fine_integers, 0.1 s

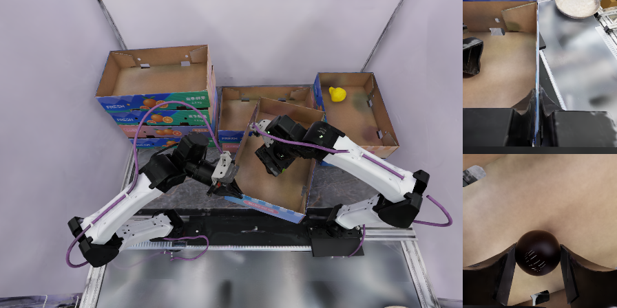R 172 -69 254, 33 36 -87, 72 -69 -1, 60. L 50 50 308, -34 -88 -33, -94 35 3, 3. Camera -180 47 955, 49 3 -87, -1 -100 -5
17217,-6917,25388,-26239,-11184,-6750,6030,4978,5015,30816,11534,-16158,7798,343

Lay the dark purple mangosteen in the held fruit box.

17326,-7374,28195,-26177,-11048,-7108,7840,5066,4922,31012,11440,-16203,7962,0
